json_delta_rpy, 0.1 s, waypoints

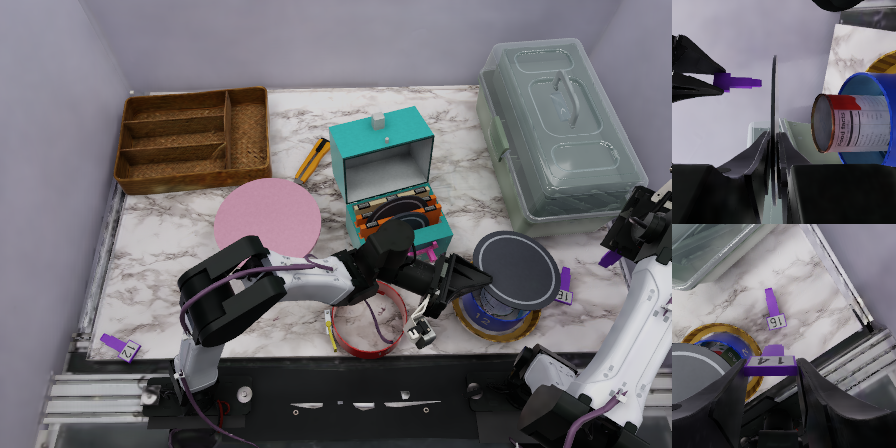R 183 -428 261, 53 -36 -77, -55 -84 1, 37. L 150 -210 179, -38 -92 -9, -8 13 -99, 3. Camera -156 38 956, 48 0 -88, -1 -100 -1

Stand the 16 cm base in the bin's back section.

{"right": {"position": {"x": -0.6, "y": 0.7, "z": -0.4}, "rotation": {"roll": 0.1, "pitch": -0.4, "yaw": -0.6}, "grip": 0.00}, "left": {"position": {"x": 48.2, "y": 39.6, "z": 42.1}, "rotation": {"roll": 9.5, "pitch": 19.1, "yaw": 10.8}, "grip": 0.00}}
